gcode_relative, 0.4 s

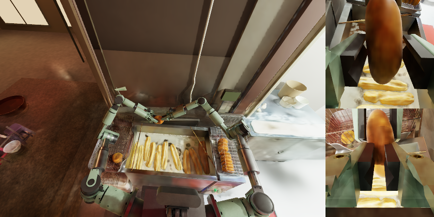R 562 87 512, -12 82 -56, 98 0 -21, 10. L 556 143 495, -11 -84 -54, -98 0 21, 35. Camera -71 62 1357, 66 3 -75, 8 -100 2

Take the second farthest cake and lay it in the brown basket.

T1 G91 G1 X-0.8 Y-0.1 Z-0.1 A0.0 B0.0 C0.2 S4.8
T2 G91 G1 X1.8 Y0.4 Z-0.7 A0.1 B-0.3 C0.2 S20.6
